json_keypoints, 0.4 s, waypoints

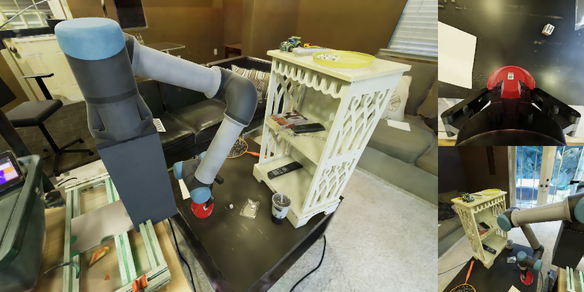R 246 108 61, -16 -2 -99, 17 -99 0, 35. Camera -8 -514 907, 40 71 -58, 86 -51 -3
{"arm": {"points": [264.9, 111.2, 179.5, 240.9, 135.7, 61.3, 250.2, 81.2, 61.0]}}

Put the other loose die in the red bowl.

{"arm": {"points": [338.9, 66.8, 219.6, 338.6, 94.3, 99.5, 333.3, 39.2, 99.7]}}
